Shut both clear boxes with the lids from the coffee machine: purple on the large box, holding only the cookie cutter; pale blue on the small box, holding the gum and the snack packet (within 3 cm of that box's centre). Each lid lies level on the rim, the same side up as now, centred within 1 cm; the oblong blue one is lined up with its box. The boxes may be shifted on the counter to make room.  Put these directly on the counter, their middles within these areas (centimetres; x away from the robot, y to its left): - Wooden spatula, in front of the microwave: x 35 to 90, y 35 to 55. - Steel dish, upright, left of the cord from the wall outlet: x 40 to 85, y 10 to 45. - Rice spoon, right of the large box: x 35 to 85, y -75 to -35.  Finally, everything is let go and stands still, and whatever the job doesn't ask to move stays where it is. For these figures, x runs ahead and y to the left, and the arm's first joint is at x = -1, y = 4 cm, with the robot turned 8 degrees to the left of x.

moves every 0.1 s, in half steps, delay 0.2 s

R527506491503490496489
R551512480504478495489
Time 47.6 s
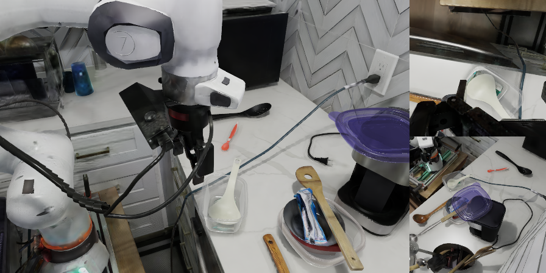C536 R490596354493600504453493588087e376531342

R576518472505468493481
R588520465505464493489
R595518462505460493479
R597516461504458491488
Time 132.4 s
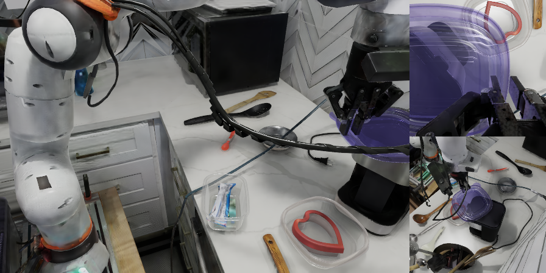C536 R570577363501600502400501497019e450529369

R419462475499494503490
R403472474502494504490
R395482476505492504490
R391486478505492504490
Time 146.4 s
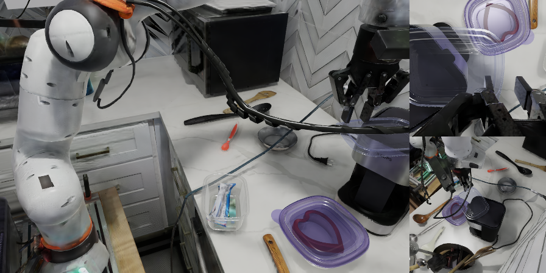C536 R572575365498600499400498499032e457534373

R494522501
R493516499
R492516497
R492516497
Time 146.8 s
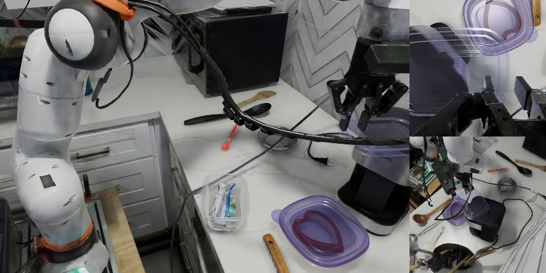C536 R572579365498600500400498501032e456534374

R494514497
R495512498
R495510498
R495506498
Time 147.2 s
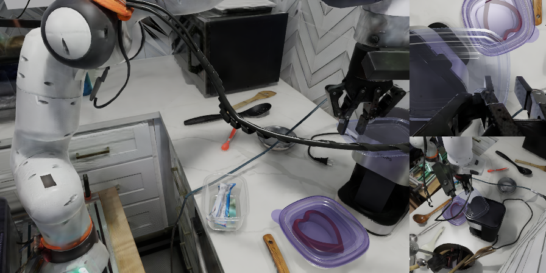C536 R572581365498600500400498502032e455533374

R495504498
R495500498
R495500496
R495500496
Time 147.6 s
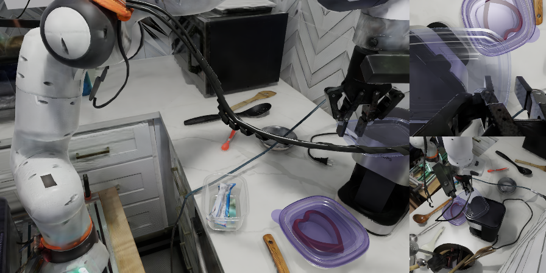C536 R572582365498600500400498502032e455533374

R495500496
R495500498
R495498503
R497498504
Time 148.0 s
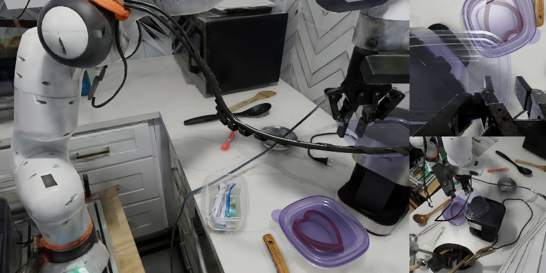C536 R572582364499600500400499501032e454532373

hold
hold
hold
hold
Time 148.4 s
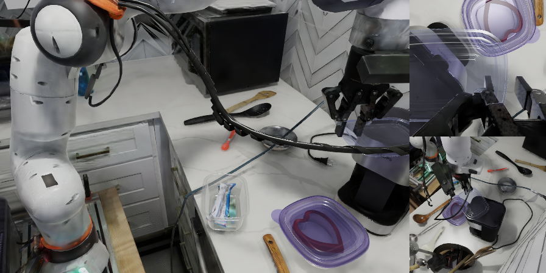C536 R571581365500600500400500501032e452531373

hold
R503500496
R503500496
R503500496
R503500496
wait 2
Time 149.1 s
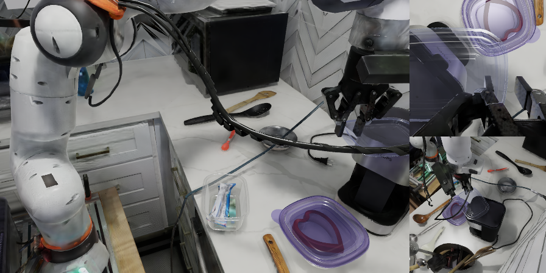C536 R571581365500600500400500501032e452531373

hold
hold
R503500501498500501468
R503500501498500501468
R502500499498500501471
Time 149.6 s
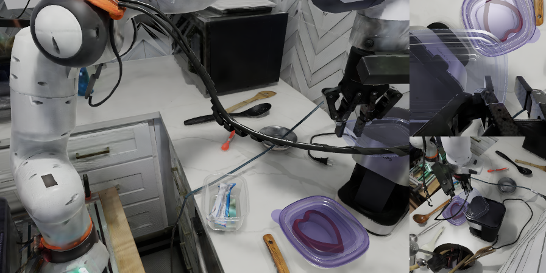C536 R571581365500600500400500501028e452531373

R502500499498500501481
R502500499498500501486
R502500499498500501486
R502500499498500501486
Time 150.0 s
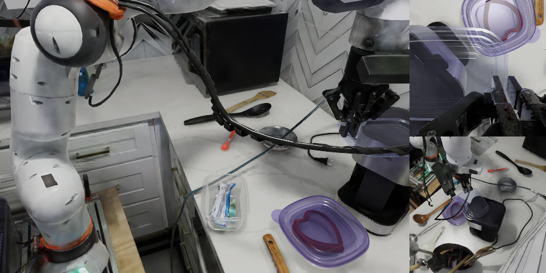C536 R571581365500600500400500501013e453531373

hold
hold
hold
hold
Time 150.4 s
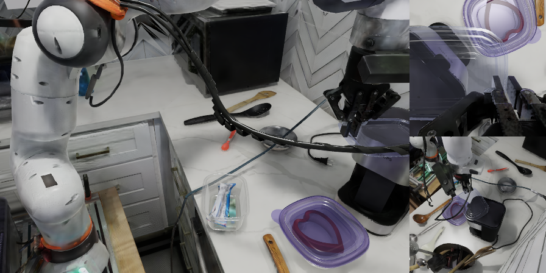C536 R572581365500600500400500501013e453531373

R493476499
R489452501
R471446513500518500490
R452450525502534499490
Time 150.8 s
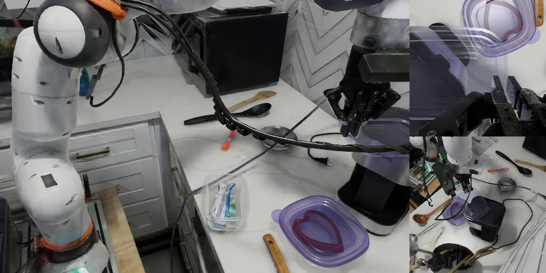C536 R571580365499600499400499501013e453531373

R433464535502546499490
R414470543504550500490
R401484547506550499490
R394498547509550500490
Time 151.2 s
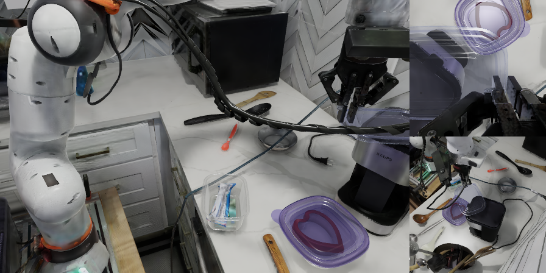C536 R566572368500600496402501521013e449529372

R393514545511550499490
R397528545512550498490
R401542547512550498490
R403550548512550496490
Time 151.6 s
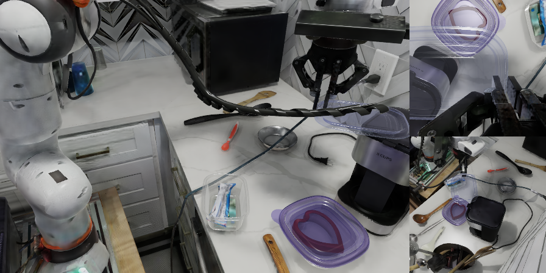C536 R554570372498600494412501548013e438524366

R406560549512548496490
R408568548511546494490
R410576545511542494490
R412582539509538495490
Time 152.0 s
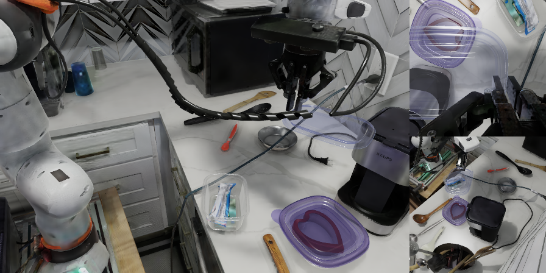C536 R543575377498600496429501570013e428521357

R417588535509538495490
R421590530509538495490
R426594527507542496490
R430594525507544496490
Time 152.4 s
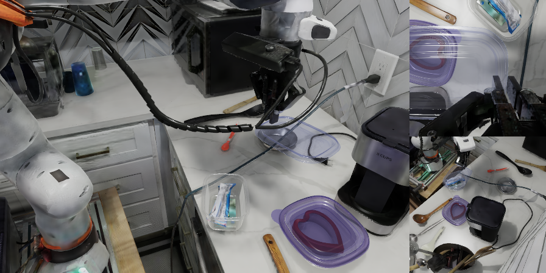C536 R534586382498600497446501584013e420521350

R433596524506544495490
R435596523506542495490
R436598520506540495490
R436596520506540495490
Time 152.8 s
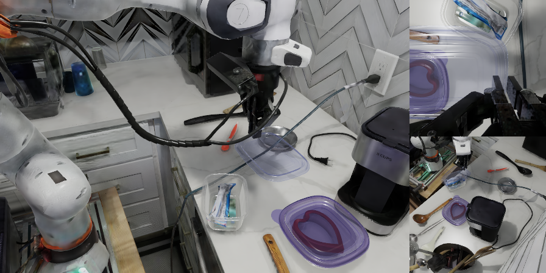C536 R526599385498600498470502595013e414521347

R440592518504536495490
R443584516504532495490
R451570514505526497490
R456560512507520496490
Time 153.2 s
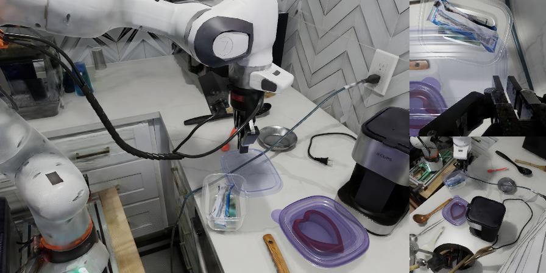C536 R521610387498600498487502599013e412521346

R461550511507516496490
R463542511507514496490
R465534511505512497490
R469526510505508497490
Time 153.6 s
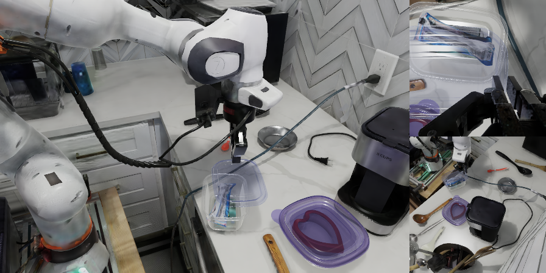C536 R518618387498600498498502600013e411521346

R472524510505506497490
R472524510507506496490
R472526510507506496490
R471522509505504497490
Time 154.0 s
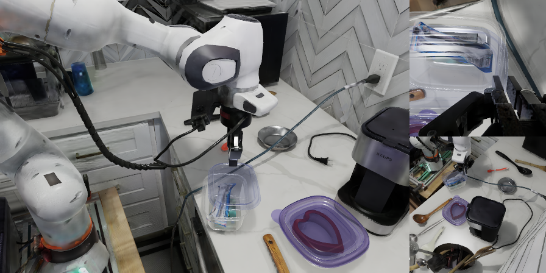C536 R517620388498600498502502600013e411521346

R471520509505504497490
R473518509505504497490
R475514509505502497490
R477512508505500497490
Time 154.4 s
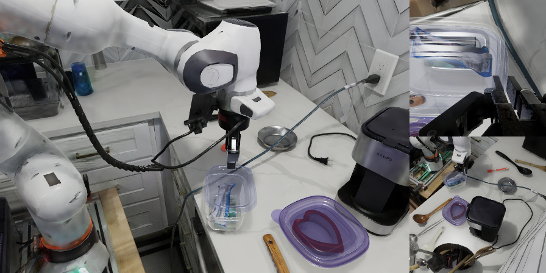C536 R516622388498600498506502600013e410521346

R479510507505500497490
R479510507507500496490
R479510507507498496490
R478508505505498497490
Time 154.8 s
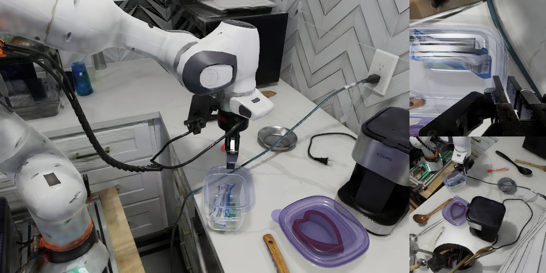C536 R516623388499600498506502600013e410521346

R483504502
R489500501
hold
hold
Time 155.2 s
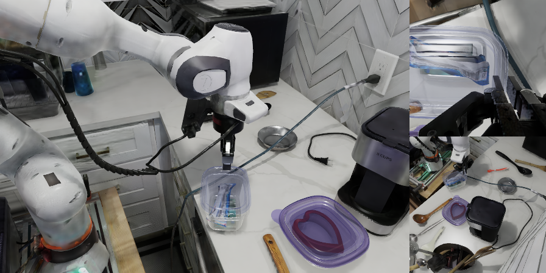C536 R513624389500600501505499600013e408522344

R506502499
R506502499
R506502499
R506502499
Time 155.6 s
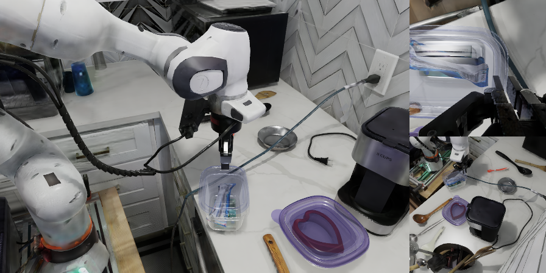C536 R512623389500600501505499600013e407522343

R504502500
R504502500
R504502500
R504502500
R505500502
R505498502
R504496500
R503496501
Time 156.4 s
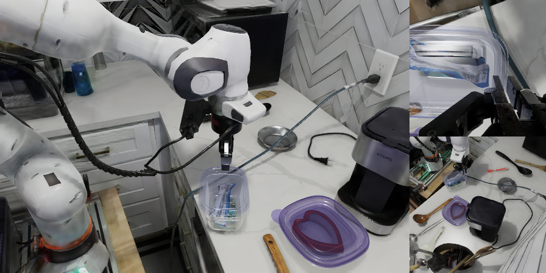C536 R513624389500600500505500600013e407522343

hold
hold
hold
hold
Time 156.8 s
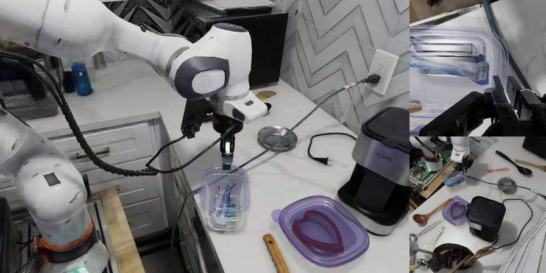C536 R513624389500600500505500600013e408522344

R497506499
R499512498
R500518496
R500518496
R501518497
R501518497
R501514497
R500512496
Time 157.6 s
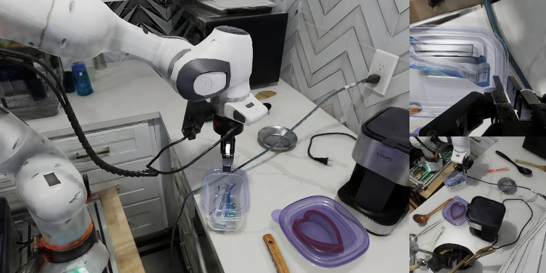C536 R513625389499600499505501600013e409521345

R498510496
R498508496
R498508496
R498508496
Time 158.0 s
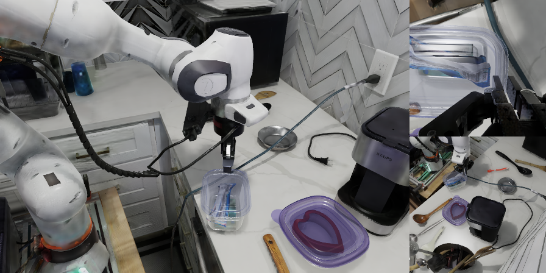C536 R514626389499600499505501600013e409521345

R496506497
R496506497
R495502498502500499494
R496500500
R496496500
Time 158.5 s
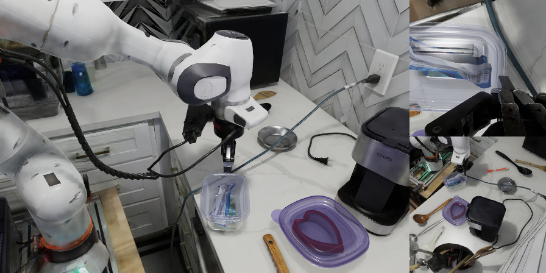C536 R514627389500600500506500600000e409521345

R500500500
hold
hold
hold
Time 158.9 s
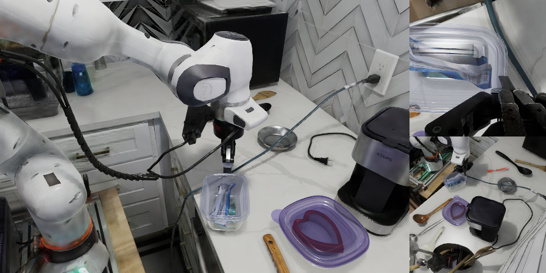C536 R514628389500600500506500600000e409521345

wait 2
R497480499
R497460499
R490440498498500501526
R484424495499500503526
R473416492497500504540
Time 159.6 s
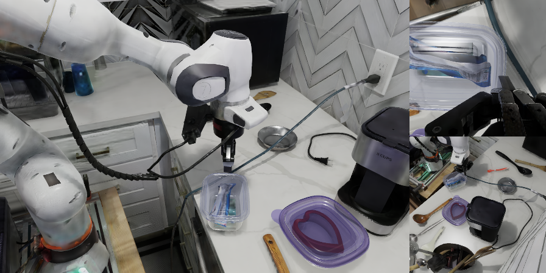C536 R514625389501600501506499600003e407522344

R465414489496500502540
R458416488496502502539
R455418487496502502530
R457422486495502503521
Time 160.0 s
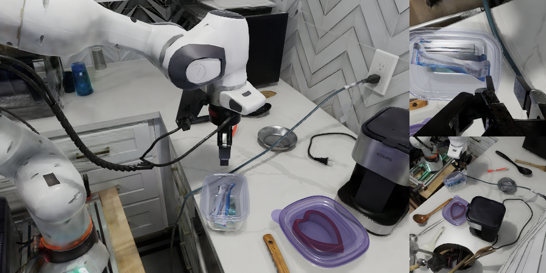C536 R510614387501600502505498600040e401523340

R458428488495504503512
R466440491495504503500
R474452493495504503500
R482466496495504503500
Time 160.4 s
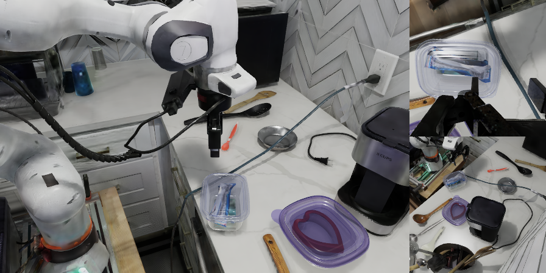C536 R504605386501600502504498600061e395526336

R487474498495506503500
R492482497495506503500
R495486498493506504500
R496488500493506504500
